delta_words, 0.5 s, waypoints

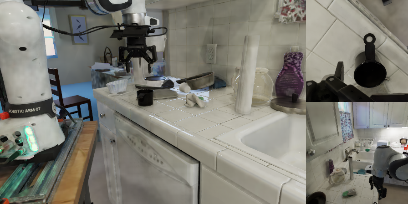R -61 125 829, 1 100 10, -96 -1 27, 88. Camera 282, -1 28 96, 100 4 0

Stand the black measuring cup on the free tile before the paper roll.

R left 9 down 14 away 15 tipaway 2 ccw 4 tipright 1 open 1
